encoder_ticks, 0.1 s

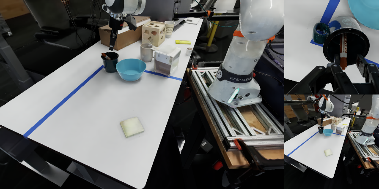R joints -34 22 3 -123 22 160 -52, 545 -324 147, 30 -2 -95, -2 100 -3, 36. Camera 404 509 535, -3 -73 -68, -100 4 1
1659,2296,2083,644,2297,3872,1451,36

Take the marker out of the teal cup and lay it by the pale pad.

1649,2314,2094,671,2306,3851,1441,37
